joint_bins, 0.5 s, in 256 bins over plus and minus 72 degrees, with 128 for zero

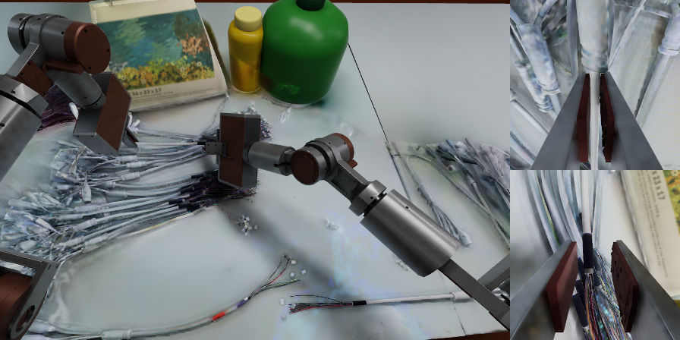R joints 153 -107 -138 -27 54 31 -77, 680 156 65, 57 62 -54, 73 -8 67, 21. L joints -141 -93 112 -47 -17 89 -105, 699 349 53, 10 -7 -99, 99 -6 11, 5. Camera 303 87 587, 49 -7 -87, -6 -100 4

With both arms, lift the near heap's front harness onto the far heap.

117 148 134 73 105 158 155 60 126 126 129 136 131 124 122 0
